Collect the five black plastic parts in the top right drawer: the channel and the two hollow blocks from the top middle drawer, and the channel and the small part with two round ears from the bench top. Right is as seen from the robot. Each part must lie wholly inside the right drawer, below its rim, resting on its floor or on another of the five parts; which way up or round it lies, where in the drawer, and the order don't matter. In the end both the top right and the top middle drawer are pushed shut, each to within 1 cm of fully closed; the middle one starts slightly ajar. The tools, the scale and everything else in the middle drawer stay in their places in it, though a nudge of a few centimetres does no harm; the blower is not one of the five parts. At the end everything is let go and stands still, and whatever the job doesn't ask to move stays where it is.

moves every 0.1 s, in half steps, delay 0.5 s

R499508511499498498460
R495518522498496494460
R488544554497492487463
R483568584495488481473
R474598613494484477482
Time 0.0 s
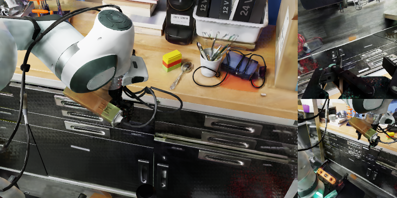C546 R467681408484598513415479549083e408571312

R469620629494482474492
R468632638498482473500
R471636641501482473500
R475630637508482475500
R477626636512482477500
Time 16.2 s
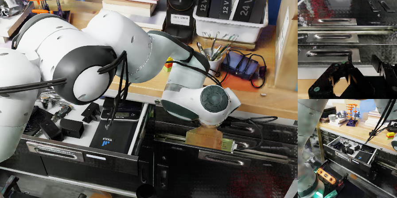C546 R547728442511587549403499523044e459601374

R536554556
R535544552502504496500
R532536549502506496500
R529528538500506497500
R524524529500506497500
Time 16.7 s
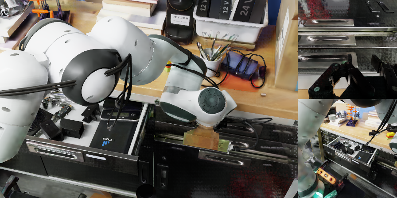C546 R546736446509587548402498522044e460606377

R523520522
R521518516
R520518515
R520518515
R516518513
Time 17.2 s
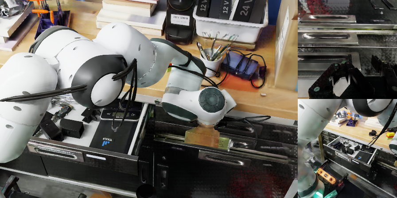C546 R547740452510587549402499521044e462612381

R512516511
R506510508500500500460
R503502503500500500460
R502496499500500500460
R500494497500500500469
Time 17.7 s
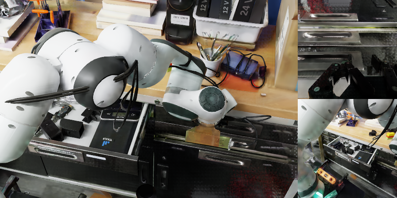C546 R549742454511587549403500523044e463614382

R497494497501500502478
R499494496501500502480
R499494496501500502480
R499494496501500502480
R499494496
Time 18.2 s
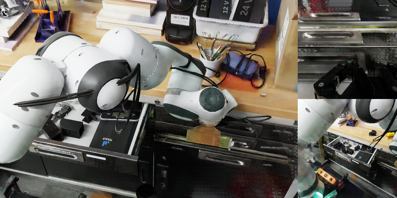C546 R550744455512587548403500524019e464617383

R499494496
R499494496
R499494496
R499494496
R499494496
R499494496
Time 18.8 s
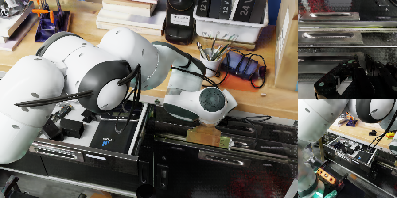C546 R550744455512587548403500524019e464616382

R499494496
R497494487
R496496480
R489496455
R484496433497498500490
R476496398
R468496371
R464496346494500499490
R461496333493500498490
R458496327492500496490
R458496327492500496490
R458496330492500496490
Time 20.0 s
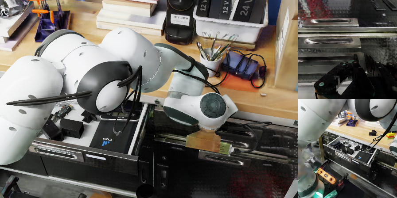C546 R548744446510587549403498523019e464612378

R461496333492500496490
R461496343493500498490
R463496349493500498490
R468496371493500498490
R472496391495500497490
